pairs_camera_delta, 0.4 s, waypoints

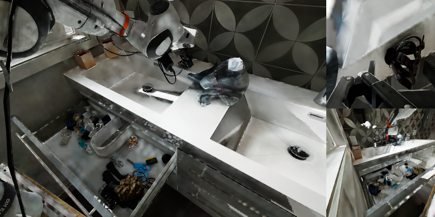R 117 -241 800, 39 23 89, -44 -80 40, 72. Camera 446, -6 -71 -70

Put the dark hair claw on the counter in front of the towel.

position x=+6 y=-4 z=+13 rotation rx=+0.1 ry=-0.1 rz=-1.7 grip=-4
